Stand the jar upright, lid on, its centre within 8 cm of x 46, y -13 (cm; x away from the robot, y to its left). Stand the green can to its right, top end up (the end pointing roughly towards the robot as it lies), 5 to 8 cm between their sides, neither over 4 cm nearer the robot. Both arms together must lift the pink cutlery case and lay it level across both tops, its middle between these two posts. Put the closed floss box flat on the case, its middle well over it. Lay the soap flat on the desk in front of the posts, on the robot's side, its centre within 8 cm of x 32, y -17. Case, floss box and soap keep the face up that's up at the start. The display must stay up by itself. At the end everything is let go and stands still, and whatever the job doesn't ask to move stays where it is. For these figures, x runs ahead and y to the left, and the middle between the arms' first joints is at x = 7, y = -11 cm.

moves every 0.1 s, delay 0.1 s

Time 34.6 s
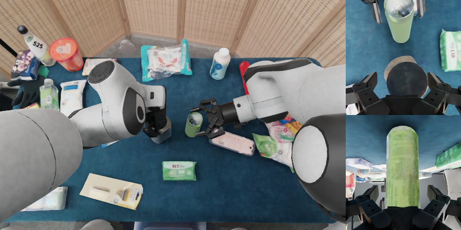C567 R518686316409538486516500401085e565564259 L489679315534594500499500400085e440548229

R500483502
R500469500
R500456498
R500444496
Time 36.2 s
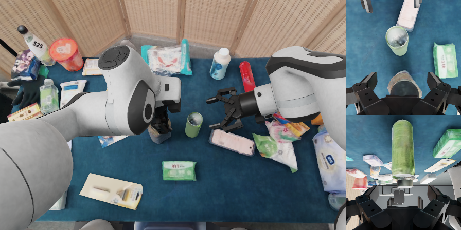C567 R531668316416554497503499400085e564551235 L502665313531595499493502400085e439547222

R526511479497507488500 L536507501499507506500
R530513479497508487500 L542507501500508507500
R523508479497506490500 L534507502500507506500
R524508479497506490500 L537507502500507506500
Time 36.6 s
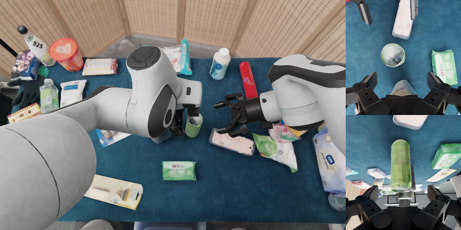C567 R538673314422562501497498400085e564550232 L513665311527596498486502401085e442548225

R526510479497507489500 L538507503500507506500
R530514479496508487500 L543507503500508507500
R524509480497507490500 L535506503499507506500
R524509479497507490500 L537509503499507506500
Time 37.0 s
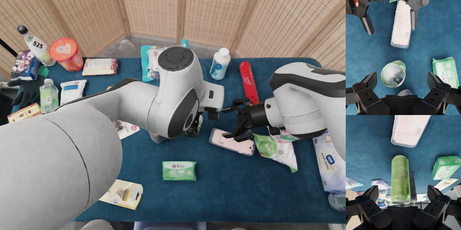C567 R545678312429570505490497401085e564549229 L524666310522598498479502402085e447549230

R526511479497507489500 L539512503499507506500
R530513478497508488500 L543514503500508507500
R523509480497506491500 L535512503499506506500
R523509480497507491500 L531522503499505505500
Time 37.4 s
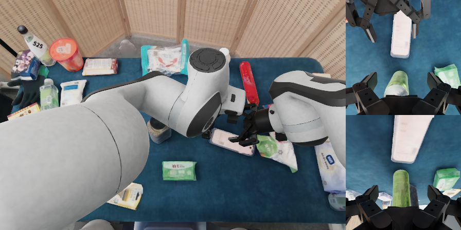C567 R553683310437577509483498401085e564549227 L536668309517598497473502404085e452551236

R525510481497507490500 L527531505499505505500
R528513480497508488500 L526540505500505505500
R521508482497506491500 L521533506500504504500
R519507482497506492500 L517535506500503502500
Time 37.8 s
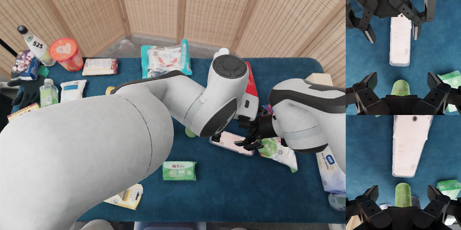C567 R560688307445583512477499403085e564549226 L542676308513599496469500405085e457554243

R517505483497505493500 L511533508
R517505484498505493500 L506532508
R515504484498505494500 L504530508
R513503485498504495500 L504526507
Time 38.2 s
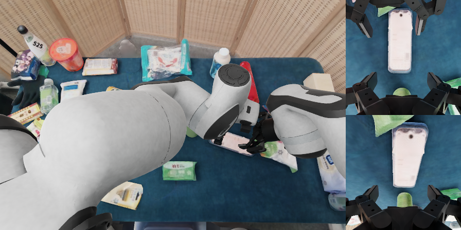C567 R564690306451586514473500404085e564549226 L544684308513599495468499405085e461558248

R509501486498504496500 L504520507
R508500487498503496500 L503516507
R508500487498503496500 L503514507
R508500488498503496500 L503514507
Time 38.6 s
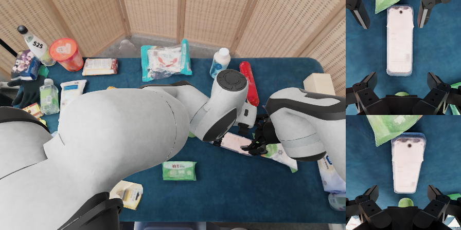C567 R567692305455588514470500404085e564549226 L544689308513599494468499405085e463560250

R507500488498503497500 L502514507
R507501488498503497500 L502515507
R506500488498503497500 L502514507
R505500488498502498500 L502511507
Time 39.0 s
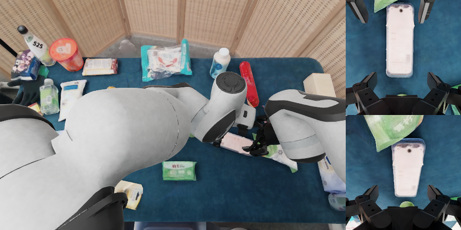C567 R569693304457589515469501405085e564549226 L545691308513599494468499405085e463561252

R503499489 L502508507
R502498489 L502506507
R502498490 L501505508
R502498490 L501505506
